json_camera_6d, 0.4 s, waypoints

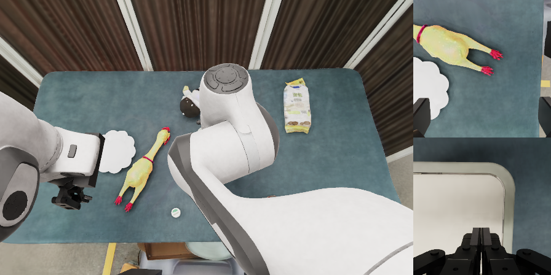R 34 37 658, 2 39 92, -8 92 -39, 1. L -263 92 531, 1 39 92, -2 92 -38, 85. Camera 845, -1 -39 -92
{"right": {"position": [0.034, 0.037, 0.658], "rotation": [0.996, 0.070, -0.047, -0.083, 0.916, -0.392], "gripper": 0.001}, "left": {"position": [-0.263, 0.092, 0.531], "rotation": [1.000, 0.020, -0.016, -0.024, 0.923, -0.385], "gripper": 0.085}}

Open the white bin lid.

{"right": {"position": [0.030, 0.054, 0.697], "rotation": [0.996, 0.082, -0.046, -0.094, 0.917, -0.387], "gripper": 0.000}, "left": {"position": [-0.263, 0.092, 0.531], "rotation": [1.000, 0.019, -0.016, -0.024, 0.923, -0.385], "gripper": 0.085}}
